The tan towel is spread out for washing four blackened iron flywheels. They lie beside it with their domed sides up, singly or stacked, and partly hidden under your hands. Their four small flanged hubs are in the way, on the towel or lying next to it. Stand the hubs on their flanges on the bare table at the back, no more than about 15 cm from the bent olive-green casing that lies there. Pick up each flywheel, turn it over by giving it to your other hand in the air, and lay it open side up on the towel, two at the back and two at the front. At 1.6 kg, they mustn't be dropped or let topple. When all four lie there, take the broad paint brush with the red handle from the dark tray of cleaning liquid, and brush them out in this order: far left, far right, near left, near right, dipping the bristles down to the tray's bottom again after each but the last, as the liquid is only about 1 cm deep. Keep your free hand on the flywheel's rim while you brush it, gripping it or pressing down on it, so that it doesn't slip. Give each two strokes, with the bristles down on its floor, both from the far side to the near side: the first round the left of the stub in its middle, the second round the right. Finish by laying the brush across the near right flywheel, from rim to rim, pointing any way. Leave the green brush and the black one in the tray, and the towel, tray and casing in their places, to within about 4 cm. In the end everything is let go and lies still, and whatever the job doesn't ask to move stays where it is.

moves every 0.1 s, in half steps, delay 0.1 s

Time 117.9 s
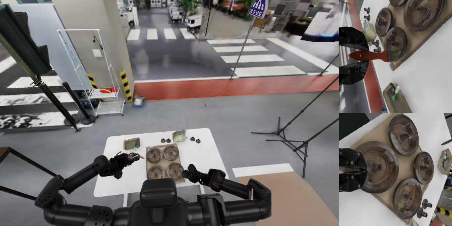C547 R535802351443571542559500581000e625702282 L438765376531575558410502544022e366694279

R503534503 L412492611488484505490e525502573
R493514502 L412490611489484504490e531504575
R493500502 L414496608489482501490
R495494506 L413496607487482503490
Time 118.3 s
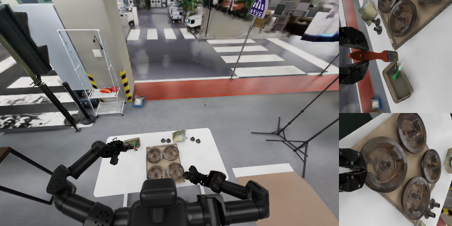C547 R537808351443571541559500581000e625705282 L421764397523581554406503535022e372693294

R496494505 L411492608488482505490
R495492503 L415494604488482505490
R495492503 L418496598489482504490
R496494505 L431516576492486504490
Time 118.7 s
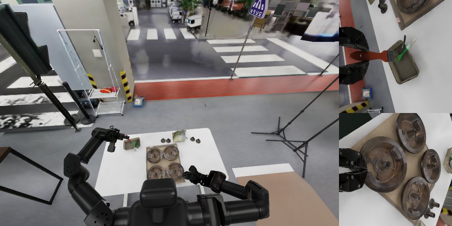C547 R537808351443571541559500581000e625705282 L405763418516586548403504524022e384690312

R499496504 L447536554492488504490
R497496503 L468570525495494503490
L485590508
L490602494
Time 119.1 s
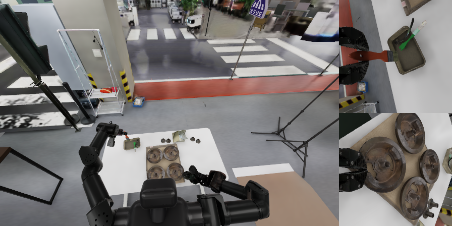C547 R536807352443571542559500581000e625705282 L397771428512588546402504519022e398691323

L497600495
L497574495
L497552495
L497526497
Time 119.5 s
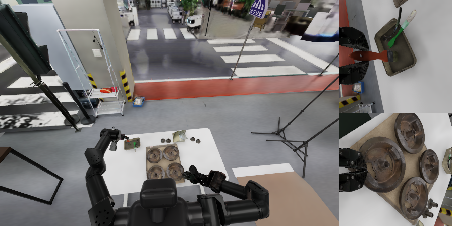C547 R536807352443571542559500581000e625705282 L396787428512588545402504519022e400699324

L498516499
L497508500
L498506499
L497492497
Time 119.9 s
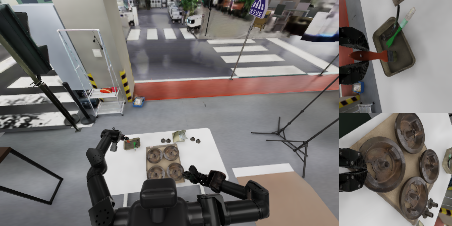C547 R536807352443571542559500581000e625705282 L396789428512588546402504519022e401700325

L497478497
L497438500
L500408503
L505386507
